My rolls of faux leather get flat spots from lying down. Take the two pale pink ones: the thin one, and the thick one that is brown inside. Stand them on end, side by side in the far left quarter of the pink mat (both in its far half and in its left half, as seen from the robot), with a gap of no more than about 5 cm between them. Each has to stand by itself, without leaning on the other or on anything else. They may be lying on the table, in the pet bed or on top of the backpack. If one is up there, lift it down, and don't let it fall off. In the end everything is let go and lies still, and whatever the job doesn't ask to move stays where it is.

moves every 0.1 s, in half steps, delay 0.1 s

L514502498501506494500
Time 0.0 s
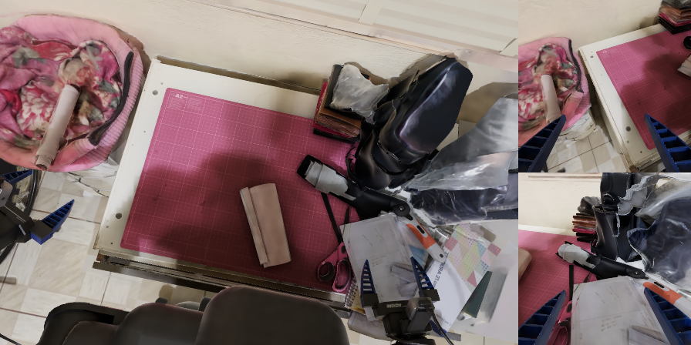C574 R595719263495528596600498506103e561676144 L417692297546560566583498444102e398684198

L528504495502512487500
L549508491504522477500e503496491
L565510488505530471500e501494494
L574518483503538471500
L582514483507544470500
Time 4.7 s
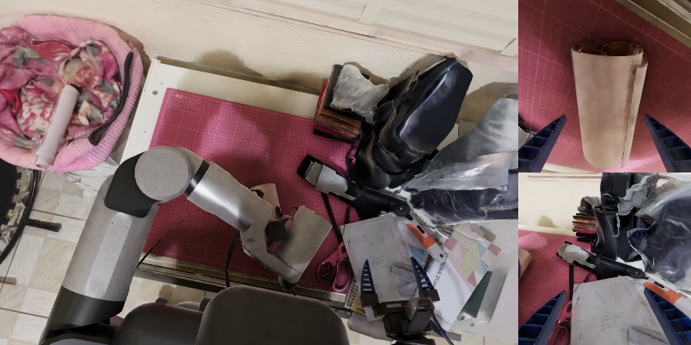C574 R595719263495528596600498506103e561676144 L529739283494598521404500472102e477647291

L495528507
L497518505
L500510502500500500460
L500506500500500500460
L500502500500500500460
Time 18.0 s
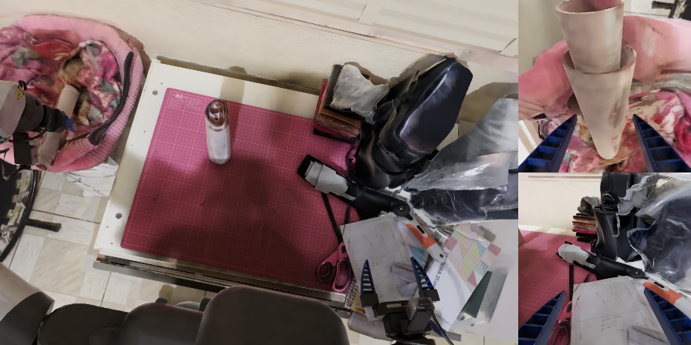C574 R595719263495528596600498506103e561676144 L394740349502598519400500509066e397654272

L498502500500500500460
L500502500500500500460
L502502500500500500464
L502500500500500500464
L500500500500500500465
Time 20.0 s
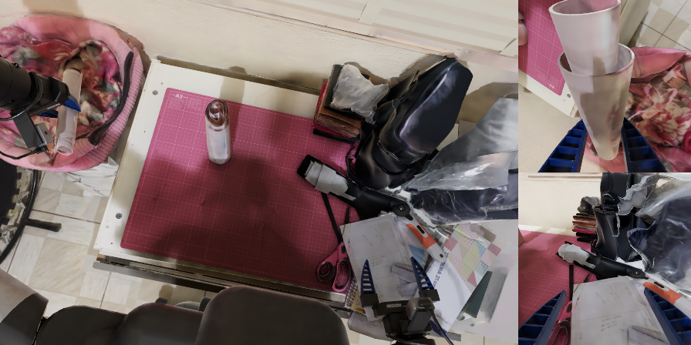C574 R595719263495528596600498506103e561676144 L416709346530594514411533468037e396644271

L577462499484466466490
L575468497480468467490
L577474497478468467490
L577478499478468467490
L574482495476470468490
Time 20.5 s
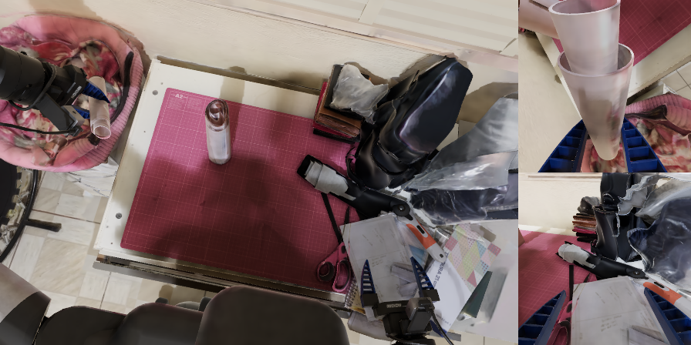C574 R595719263495528596600498506103e561676144 L437700346555583511443547433037e398645273

L574488495472470468490
L574490495470470469490
L576494495470474469490
L576498495470476469490
L576504495466476467490
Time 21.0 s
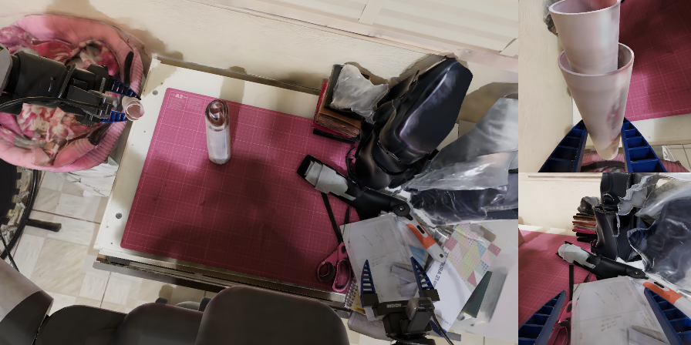C574 R595719263495528596600498506103e561676144 L456698344574566508477537410037e399650274

L574510493464476470490
L572522495464478470490
L574530493462480470490
L562548493465484476490
L550556495472488481490
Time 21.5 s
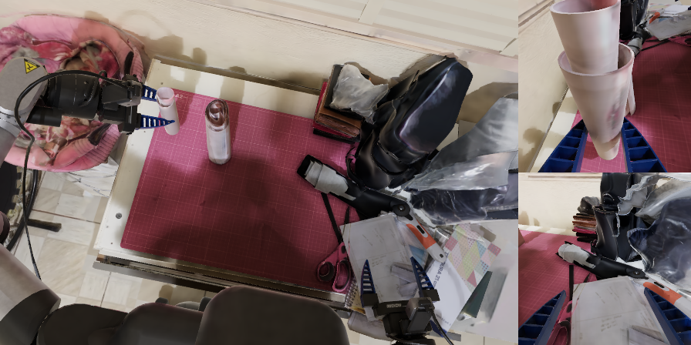C574 R595719263495528596600498506103e561676144 L475704343588547505501508400037e402659276

L528556499484492489490
L512548500493496495490
L502524502
L502506502
hold
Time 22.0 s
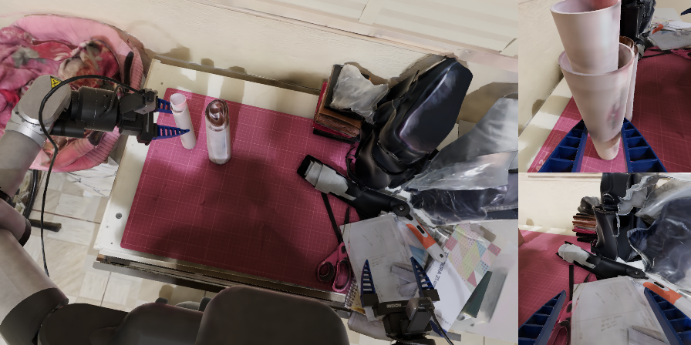C574 R595719263495528596600498506103e561676144 L479714342590543505505500400037e405666277

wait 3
L500500502
L500504500
L500506500
L498508500
L498508500
L500508498
L500506498
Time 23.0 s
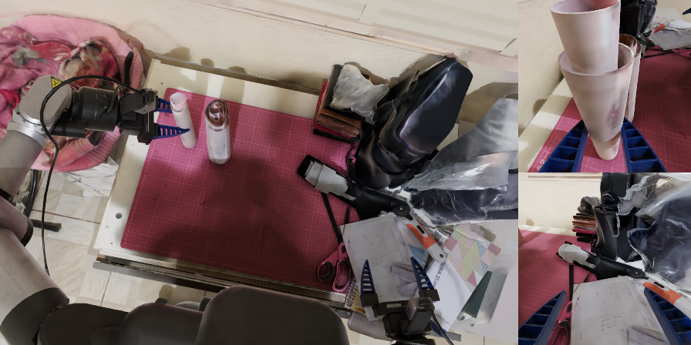C574 R595719263495528596600498506103e561676144 L479715343591542505505501400037e405667277

L500508498
L500508498
L498510498
L498510498
L500510498
